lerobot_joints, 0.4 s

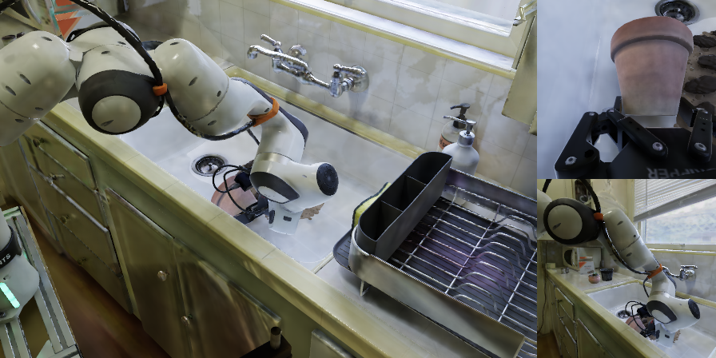R joints -25 53 10 -93 34 117 36, 573 -23 34, -16 68 -71, 97 23 -1, 75. Camera 91 -843 918, 43 64 -63, 83 -56 0
{"j1.pos": -25.0, "j2.pos": 52.9, "j3.pos": 10.1, "j4.pos": -93.4, "j5.pos": 33.6, "j6.pos": 117.0, "j7.pos": 36.3, "grip.pos": 89}

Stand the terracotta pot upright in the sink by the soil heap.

{"j1.pos": -25.6, "j2.pos": 52.4, "j3.pos": 10.2, "j4.pos": -93.4, "j5.pos": 33.2, "j6.pos": 116.9, "j7.pos": 36.4, "grip.pos": 100}
